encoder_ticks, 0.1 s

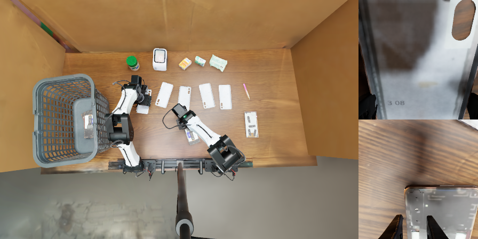R joints 40 108 68 -49 -2 21, 259 -27 38, 2 6 -100, 31 -95 -5, 22. L joints 0 126 89 -54 0 6, 402 244 16, -2 0 -100, -14 -99 0, 81. Camera 141 1 1019, 15 0 -99, 0 -100 0
2502,3280,2821,1491,2022,2286,22,2052,3479,3056,1432,2047,2115,81

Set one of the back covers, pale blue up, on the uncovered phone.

2501,3262,2825,1494,2020,2285,22,2052,3479,3056,1432,2047,2115,76
